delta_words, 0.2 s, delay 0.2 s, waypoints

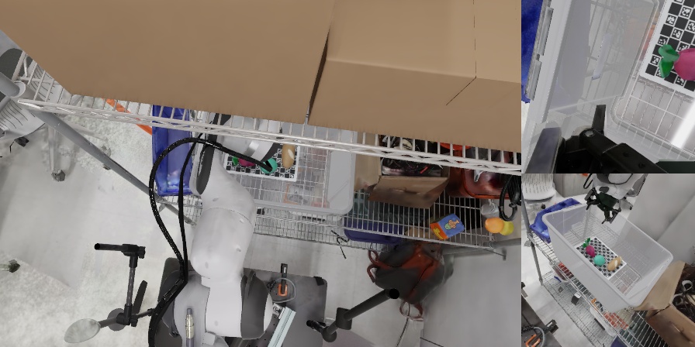R -77 1047 428, -35 93 9, 92 32 20, 87. Camera 1328, 0 96 29, 100 0 0

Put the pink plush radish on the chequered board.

R down 1 away 4 tipaway 0 open 1
